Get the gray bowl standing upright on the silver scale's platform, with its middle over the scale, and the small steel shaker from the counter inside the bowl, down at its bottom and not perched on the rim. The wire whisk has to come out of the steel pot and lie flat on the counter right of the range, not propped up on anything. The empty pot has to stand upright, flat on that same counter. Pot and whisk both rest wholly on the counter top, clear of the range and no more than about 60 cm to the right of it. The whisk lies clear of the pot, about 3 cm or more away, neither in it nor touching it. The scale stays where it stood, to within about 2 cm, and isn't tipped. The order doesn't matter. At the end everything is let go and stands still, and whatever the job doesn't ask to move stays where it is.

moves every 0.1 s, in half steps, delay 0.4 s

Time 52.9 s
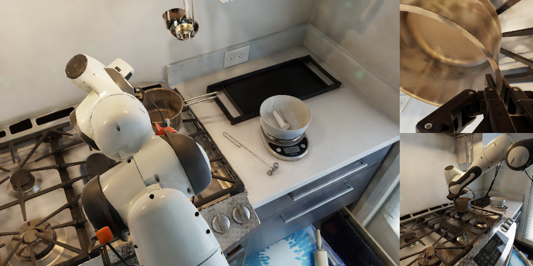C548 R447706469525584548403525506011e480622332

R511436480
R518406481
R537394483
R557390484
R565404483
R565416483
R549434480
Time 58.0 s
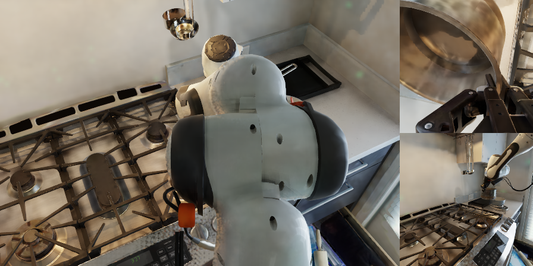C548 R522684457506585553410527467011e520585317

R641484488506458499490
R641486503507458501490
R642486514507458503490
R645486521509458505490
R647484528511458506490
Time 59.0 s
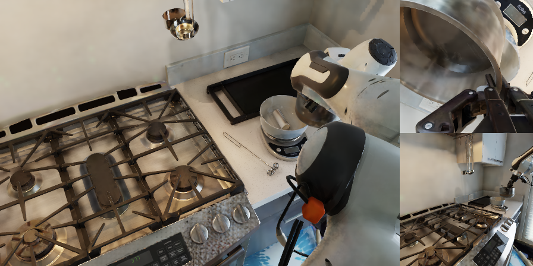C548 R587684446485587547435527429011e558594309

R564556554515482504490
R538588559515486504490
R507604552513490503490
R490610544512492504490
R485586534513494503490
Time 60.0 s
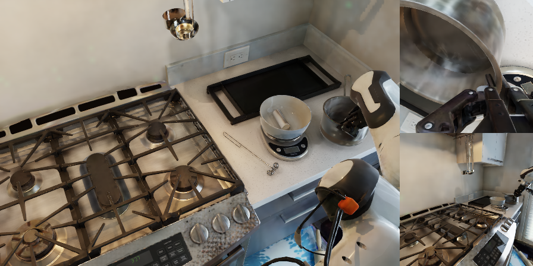C548 R617713447472587541452525416011e574631320

R483496517509498502490
R483496517509498502490
R483496517509498502490
R483496517509498502490
R482494516509498502490
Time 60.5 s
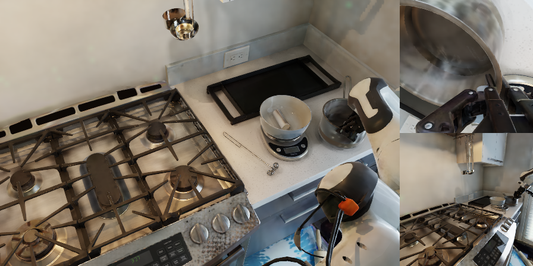C548 R618717448473586543453527416011e574633320

R482492513507498503490
R485492509505498504490
R491490505
R497488503
R502490501
R503490500
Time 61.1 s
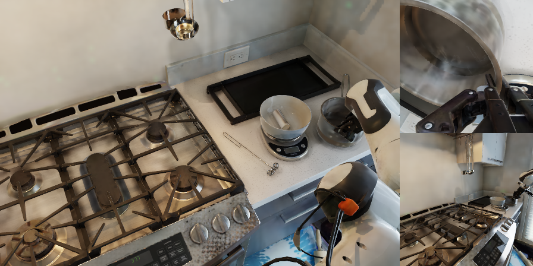C548 R617717449473585545454529416011e574633321

R503490500
R504490498
R504492498
R504492498
R504494498
R501496498
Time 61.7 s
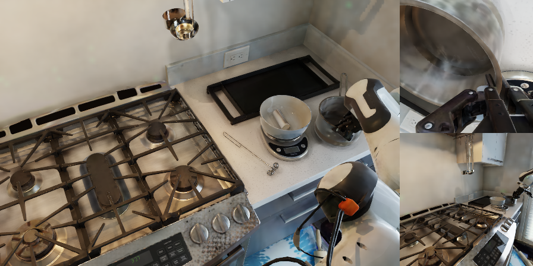C548 R615717450472584546454530417011e574633321

hold
hold
hold
hold
hold
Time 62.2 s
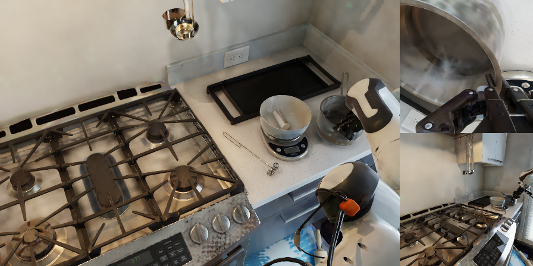C548 R616716450472584546453530417011e574633320

hold
hold
hold
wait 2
R500500500500502500529
R500500500500502500529
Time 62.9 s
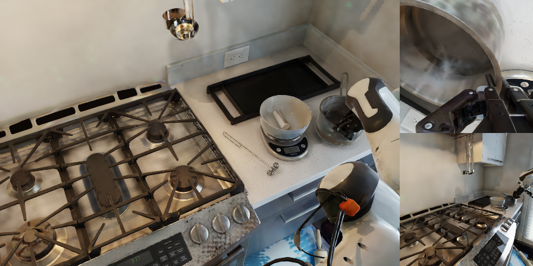C548 R616716450471584546454530417011e574633320

R500500500500502500529
R500510497500500500519
R497522495499500502510
R495528493
R495528493
R499522494
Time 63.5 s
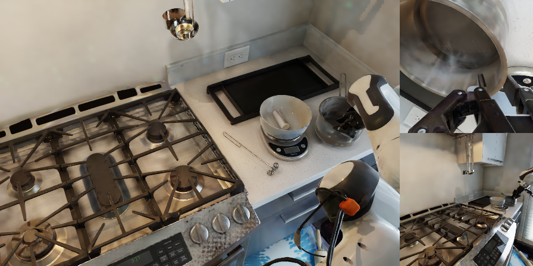C548 R616713451472584547454531417035e574632320

R503514497
R506504499
R504498501
R503496503
R504476488
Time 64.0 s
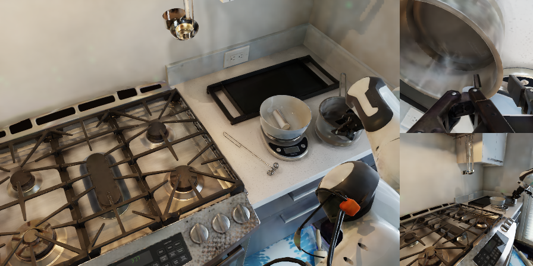C548 R615716450471584546454530417040e574632320

R505456471
R513422452
R519392435
R520382434
R514386434
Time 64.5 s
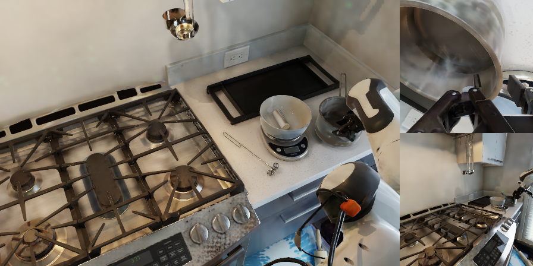C548 R616716450472584547453531417040e575632319

R503412446493496502500
R497436459493496502500
R490464471493496502500
R485482480495496503500
R484492485493498505500
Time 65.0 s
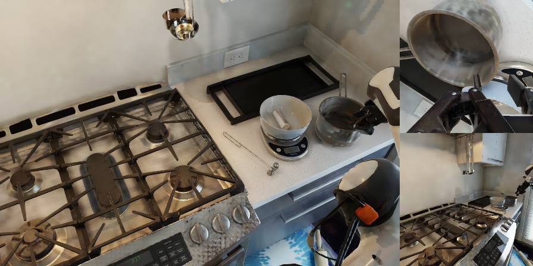C548 R624699443473583549452533419040e577621313

R484496485495498503500
R486494486495498503500
R487492487495498503500
R489492488
R495492491
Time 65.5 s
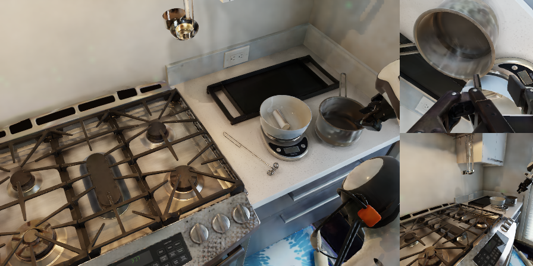C548 R624693440474583548453533418040e577616310

R498494493
R498498496
hold
hold
R502504501
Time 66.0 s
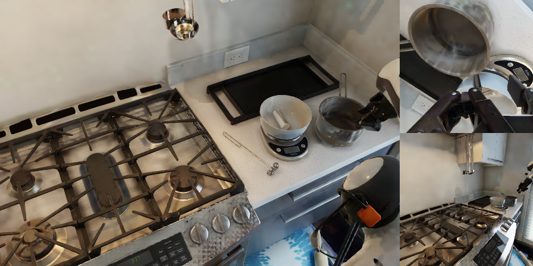C548 R623692439472584546454531417040e576616310

R503502503
R503502503
hold
hold
hold
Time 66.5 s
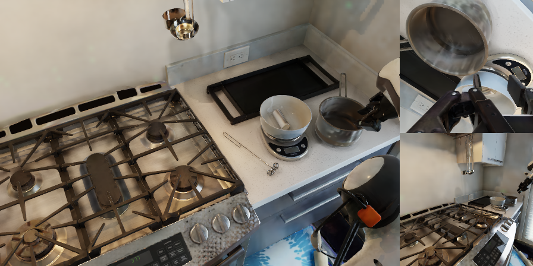C548 R622692438471584546454530416040e576615310

hold
hold
hold
hold
hold
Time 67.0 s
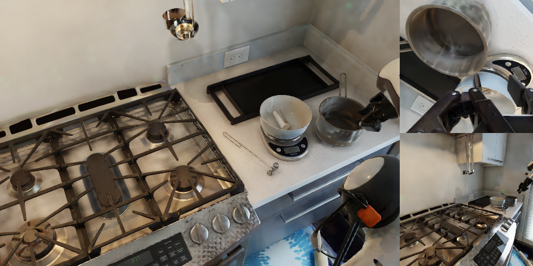C548 R623692438471584546454530417040e576615310

R503500503
R503500503
R503498503
R503498503
R503498503
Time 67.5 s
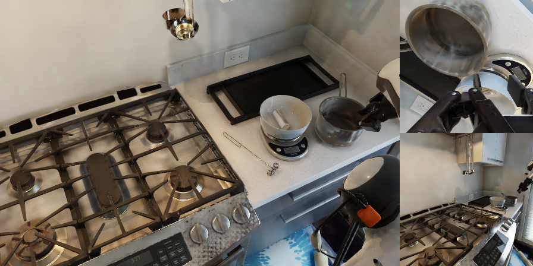C548 R622693438471584546454530416040e576615310

R503498503
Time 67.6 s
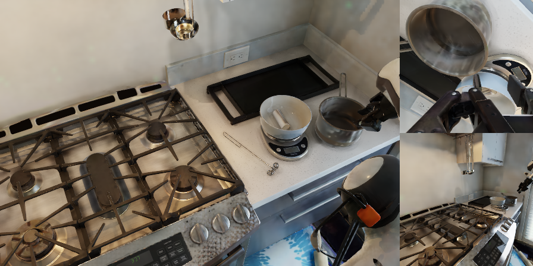C548 R623692438472584546454530417040e576615310

done
